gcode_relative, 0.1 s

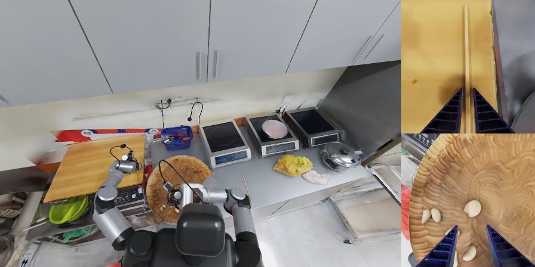R 324 160 186, 30 43 -85, 82 -58 -1, 45. L 550 492 113, 48 12 -87, 24 -97 0, 18. Camera -41 -24 1239, 66 3 -75, 5 -100 1

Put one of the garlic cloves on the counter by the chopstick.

T1 G91 G1 X3.5 Y3.7 Z-6.6 A0.0 B-0.1 C0.9 S46.5
T2 G91 G1 X-0.3 Y-0.3 Z9.6 A0.0 B0.0 C0.0 S18.0
